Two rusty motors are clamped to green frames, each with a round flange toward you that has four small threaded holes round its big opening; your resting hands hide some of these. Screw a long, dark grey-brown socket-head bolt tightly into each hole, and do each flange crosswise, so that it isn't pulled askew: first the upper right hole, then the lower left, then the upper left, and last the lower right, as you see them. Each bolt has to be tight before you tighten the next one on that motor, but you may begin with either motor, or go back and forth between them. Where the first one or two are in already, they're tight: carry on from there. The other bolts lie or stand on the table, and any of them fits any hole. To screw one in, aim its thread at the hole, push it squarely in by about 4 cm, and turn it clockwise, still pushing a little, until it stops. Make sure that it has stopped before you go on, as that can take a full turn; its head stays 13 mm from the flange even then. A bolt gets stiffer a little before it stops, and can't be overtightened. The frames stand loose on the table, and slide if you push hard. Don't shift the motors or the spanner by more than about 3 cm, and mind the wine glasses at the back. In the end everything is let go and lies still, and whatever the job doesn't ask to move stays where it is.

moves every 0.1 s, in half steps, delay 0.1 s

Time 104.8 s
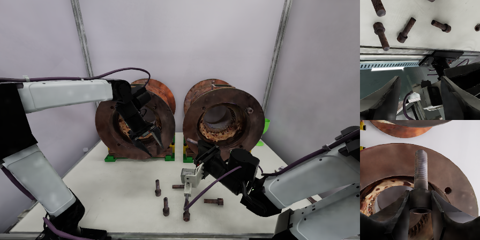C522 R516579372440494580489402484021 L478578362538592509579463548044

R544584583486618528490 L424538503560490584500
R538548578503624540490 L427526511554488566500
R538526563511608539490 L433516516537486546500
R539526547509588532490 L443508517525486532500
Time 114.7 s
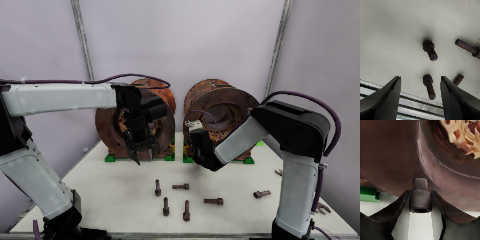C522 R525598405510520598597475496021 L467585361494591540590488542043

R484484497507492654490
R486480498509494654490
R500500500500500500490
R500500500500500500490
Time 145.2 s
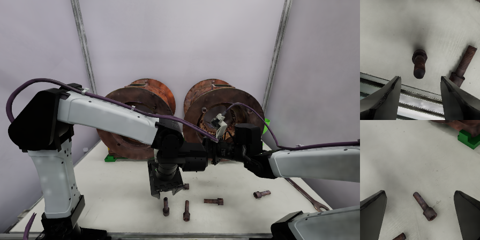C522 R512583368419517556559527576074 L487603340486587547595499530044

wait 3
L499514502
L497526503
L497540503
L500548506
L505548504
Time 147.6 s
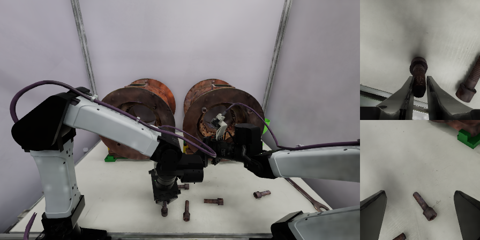C522 R512584368419517557559527576074 L486612340485587547596500529014

L504500501498500499487
L504500501
L504500501
L506500500
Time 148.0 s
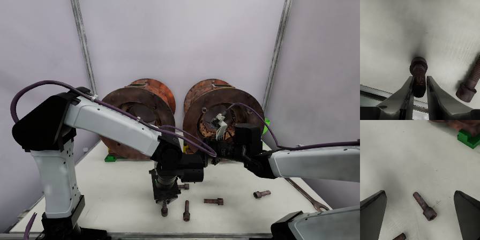C522 R512584368419517557559527576074 L486612340485587547596501529014

L504500498
hold
L503486500
L501472498
L503440500
L493412502
L482400506490492496490
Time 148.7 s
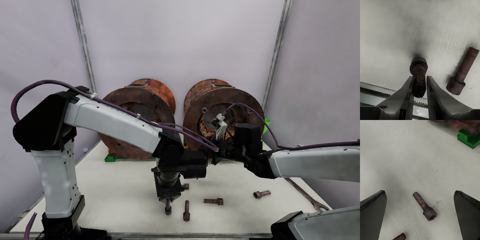C522 R512584368419517557559527576074 L490608340489588546596497529014

L469402508478486492490
L460420516457474476490
L460434516441470462490
L470448516429470441490
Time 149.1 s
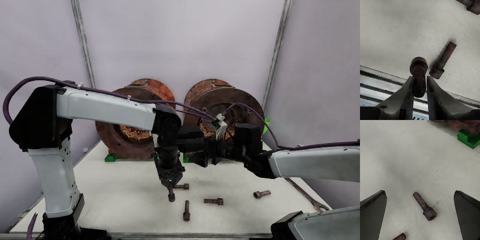C522 R512584368419517557559527576074 L490597345493594535591491541014

L484458510425474427490
L497466503431484411490
L516462503439490399490
R492488488501494498500 L529448512455498384490
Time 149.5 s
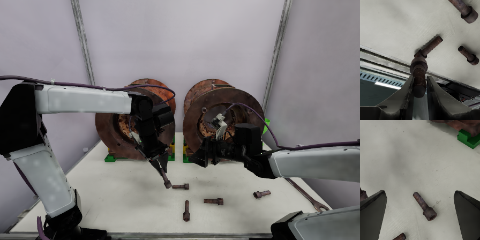C522 R512584368419517557559527576074 L483592353519598505574483565014

R483476477501488498500 L538432523467502373490
R461456453501476498500 L541418535487508369490
R440436429501466498500 L541406544499514367490
R432442423501464498500 L539404537513518384490
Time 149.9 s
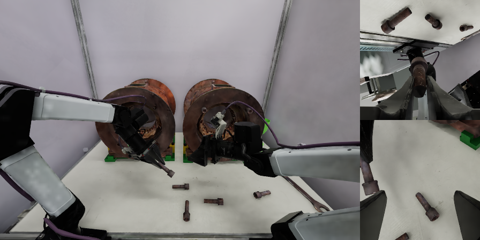C522 R510581366418517554556527578074 L483590361563577493552464578014

R443460429500468497500 L532406528519520402490
R468490454495480496500 L526422507517520432490
R485504471494488495500 L521442491509518453490
R494504482495492496500 L513458482503514469490
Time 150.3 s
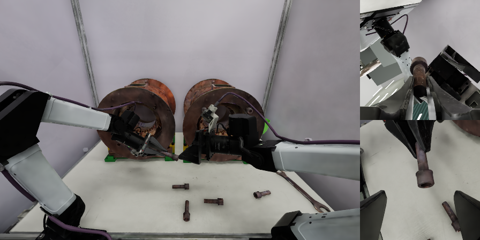C522 R502574358411515543546527585074 L486582368587549496536442573014

R495500485498494496500 L507470480498512477490
R493498486500494497500 L503476479497510482490
R493496486501494498500 L503478479498510485490
R495494488501494498500 L501480480498508487490
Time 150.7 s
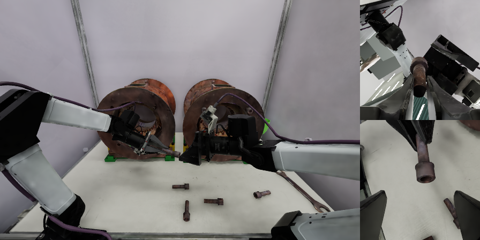C522 R502575357411517542545528585074 L487580368590543495533439572014

R497494492 L500482484498508490490
R498494493 L501484490501506493490
R498494496 L499488492
R500498497 L498492496
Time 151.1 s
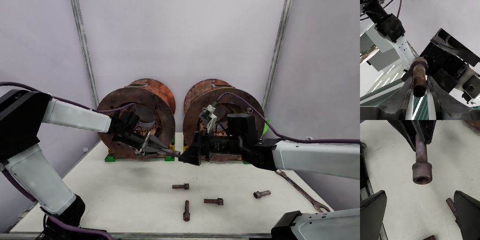C522 R501574356410518541544527586074 L487578366592539491533439572014

L498496499
hold
hold
hold
